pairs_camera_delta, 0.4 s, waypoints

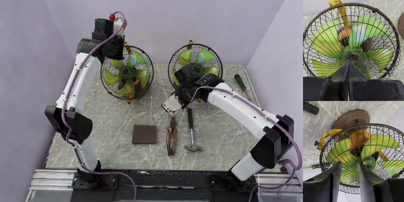R 162 -43 819, -12 9 99, -65 -76 -1, 28. L -135 -210 812, 22 -31 92, 97 20 -17, 0. Camera 872, -3 -57 -82

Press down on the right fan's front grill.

R: position x=+23 y=-97 z=-12 rotation rx=+9.0 ry=-5.8 rz=+21.2 grip=-13 | L: rotation rx=+0.0 ry=+0.0 rz=+0.0
